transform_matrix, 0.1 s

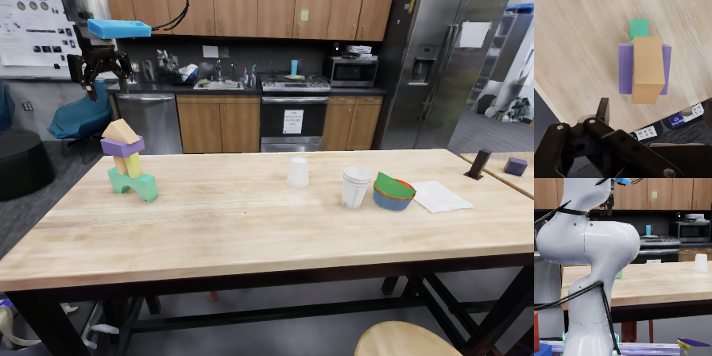R 580 0 300, 0 0 -100, -96 27 0, 88. Camera -56 -470 470, 86 8 -51, 11 -99 3
matrix: -0.271 -0.963 0.002 0.580 -0.963 0.271 0.003 0.000 -0.003 -0.001 -1.000 0.300; gripper: 0.088

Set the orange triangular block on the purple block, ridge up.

done
